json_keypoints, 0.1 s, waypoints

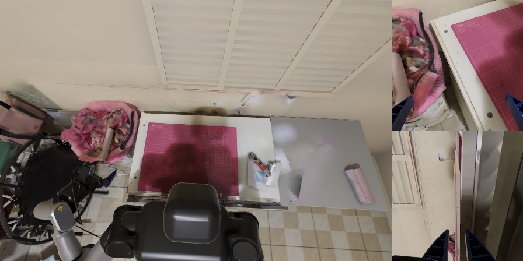R 117 -196 1, 99 14 0, 0 -1 -100, 17. L 244 416 229, 75 -31 -59, -38 -93 1, 102. Camera 54 -29 1178, 40 1 -92, 5 -100 1
{"right": {"points": [-2.2, -213.0, 1.5, 116.7, -195.7, 19.6, 116.6, -195.9, -17.5]}, "left": {"points": [153.9, 453.6, 299.6, 220.5, 359.7, 229.7, 266.7, 472.8, 228.5]}}

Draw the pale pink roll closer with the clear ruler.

{"right": {"points": [5.7, -214.1, 1.2, 124.3, -196.3, 20.2, 124.3, -196.2, -17.5]}}
